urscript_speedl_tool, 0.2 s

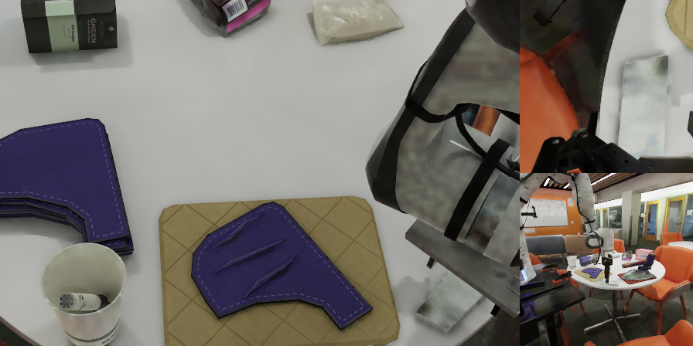R 311 841 488, 1 100 -1, -74 2 67, 87. Camera 871, 6 79 61, 100 -8 0

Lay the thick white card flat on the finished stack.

speedl(in_tool([0.002, 0.002, -0.001, 0.00, 0.00, 0.00]), a=5)
rq_move(1)
